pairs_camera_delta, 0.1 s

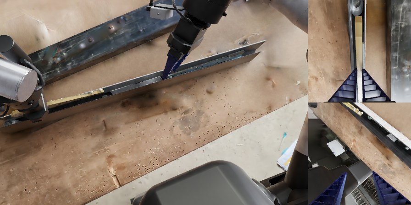R 39 -79 683, -44 67 59, 44 -41 80, 60. L -316 6 781, -12 22 97, -30 -94 17, 11. Camera 891, 0 -18 -98

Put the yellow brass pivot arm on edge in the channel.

R: position x=+0 y=+0 z=+0 rotation rx=+0.1 ry=+0.0 rz=+0.1 | L: position x=-1 y=+3 z=+14 rotation rx=-1.1 ry=-3.7 rz=+0.6 grip=-11
